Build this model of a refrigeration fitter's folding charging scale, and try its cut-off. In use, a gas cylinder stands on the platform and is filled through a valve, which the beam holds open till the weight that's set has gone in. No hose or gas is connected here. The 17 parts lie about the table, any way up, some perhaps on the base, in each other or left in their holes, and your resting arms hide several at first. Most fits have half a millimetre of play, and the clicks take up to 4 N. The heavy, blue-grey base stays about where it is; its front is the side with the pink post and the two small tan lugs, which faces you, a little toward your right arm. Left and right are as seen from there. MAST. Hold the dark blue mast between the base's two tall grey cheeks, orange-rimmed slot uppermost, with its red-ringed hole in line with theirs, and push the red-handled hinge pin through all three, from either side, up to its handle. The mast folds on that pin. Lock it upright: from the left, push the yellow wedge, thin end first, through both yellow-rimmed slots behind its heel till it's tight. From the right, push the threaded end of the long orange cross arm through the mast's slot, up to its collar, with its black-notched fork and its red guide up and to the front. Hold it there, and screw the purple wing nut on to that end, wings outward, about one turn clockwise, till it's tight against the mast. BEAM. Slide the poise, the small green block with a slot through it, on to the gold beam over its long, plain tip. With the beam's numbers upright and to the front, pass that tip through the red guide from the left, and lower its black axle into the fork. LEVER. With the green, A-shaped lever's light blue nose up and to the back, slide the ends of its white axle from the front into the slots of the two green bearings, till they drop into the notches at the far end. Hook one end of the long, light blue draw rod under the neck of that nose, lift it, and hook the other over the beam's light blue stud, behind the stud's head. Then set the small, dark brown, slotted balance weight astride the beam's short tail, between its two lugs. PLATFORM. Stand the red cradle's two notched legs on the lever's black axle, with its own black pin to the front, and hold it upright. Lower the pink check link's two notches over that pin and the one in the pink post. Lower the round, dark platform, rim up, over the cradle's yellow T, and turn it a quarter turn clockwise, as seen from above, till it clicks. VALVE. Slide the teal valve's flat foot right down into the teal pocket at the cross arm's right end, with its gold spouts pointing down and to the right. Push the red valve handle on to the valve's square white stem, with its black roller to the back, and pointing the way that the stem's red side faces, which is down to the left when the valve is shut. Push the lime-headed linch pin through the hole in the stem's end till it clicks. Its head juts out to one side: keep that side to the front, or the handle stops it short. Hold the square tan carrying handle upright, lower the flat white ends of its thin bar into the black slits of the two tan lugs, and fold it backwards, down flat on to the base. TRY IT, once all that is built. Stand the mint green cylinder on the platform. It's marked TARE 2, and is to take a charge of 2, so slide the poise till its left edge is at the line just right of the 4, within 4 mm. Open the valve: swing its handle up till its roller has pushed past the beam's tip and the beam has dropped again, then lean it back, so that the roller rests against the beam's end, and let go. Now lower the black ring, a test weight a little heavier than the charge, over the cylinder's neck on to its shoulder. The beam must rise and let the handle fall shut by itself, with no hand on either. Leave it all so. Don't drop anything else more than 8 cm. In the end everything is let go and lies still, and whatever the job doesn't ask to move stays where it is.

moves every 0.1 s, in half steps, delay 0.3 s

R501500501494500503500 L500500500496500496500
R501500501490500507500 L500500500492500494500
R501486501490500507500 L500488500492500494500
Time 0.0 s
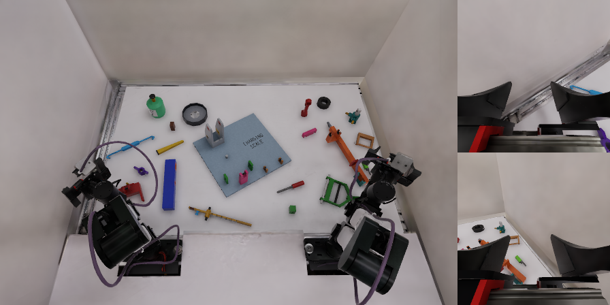C560 R638690356558478579579489439094 L374702343413496550549513586095

R501470504491500505500 L499474501494500497500
R497464508484496507500 L497462506496500496500
R490466510477494508500 L496456507495500494500
R477472511470490509500 L504456513490506493500
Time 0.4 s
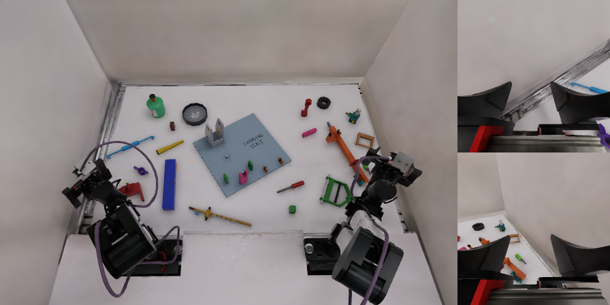C560 R638688356558481579579488439094 L375702342413500550549514586095

R463486510464486512500 L512462516485510490500
R452506513454482516500 L526476516478518485500
R446516510450480517500 L539482521472524482500
R442522505444480517500 L552486523467530479500
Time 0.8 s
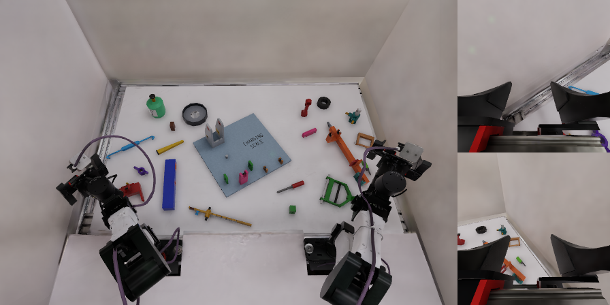C560 R636678357557485581580487441094 L375695342413500550549514586095

R438524501443480518500 L560488526462534478500
R432520495443478518500 L569488520460536475500
R432518490443478515500 L576488516457538475500
R434520485443478515500 L582490511456538473500
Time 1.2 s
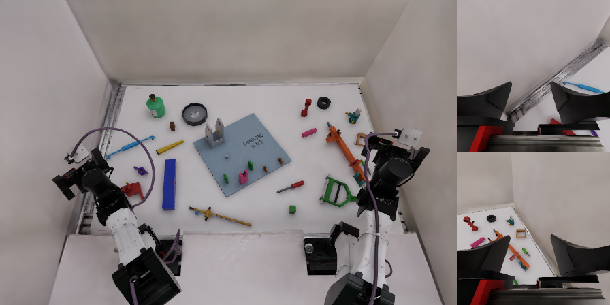C560 R628675359549504587586482453094 L379689344418510557558518580095

R434520482446478515500 L586494507454540472500
R431516482447478517500 L586494501456540473500
R428514482447476517500 L588490497457540475500
R427512484447476517500 L588492497457540475500
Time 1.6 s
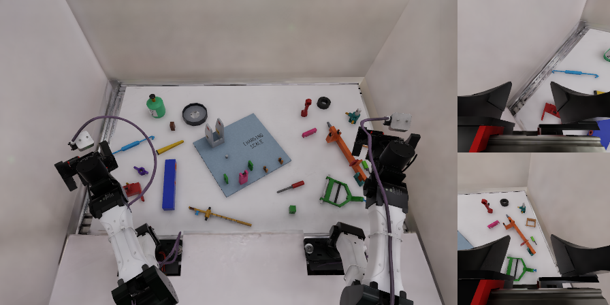C560 R616674359533531589594480472094 L391684348433531567574522563095

R427510484450476517500 L588490497458540473500
R426512482450476517500 L585488497460540475500
R427510481450476517500 L584486495460540475500
R427510481450478517500 L584484495461540476500
